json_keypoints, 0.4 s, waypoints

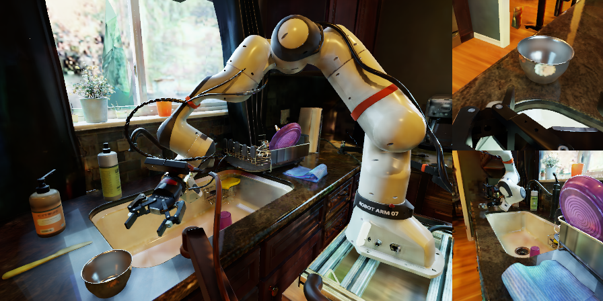R 369 516 60, -45 83 -34, 87 48 2, 90. Camera -134 709 395, 70 -67 -25, -69 -73 0
{"arm": {"points": [423.0, 417.2, 101.0, 321.1, 489.7, 59.0, 417.1, 542.9, 61.2]}}

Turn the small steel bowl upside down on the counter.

{"arm": {"points": [429.3, 424.8, 106.1, 329.0, 500.1, 65.1, 426.6, 550.1, 64.9]}}
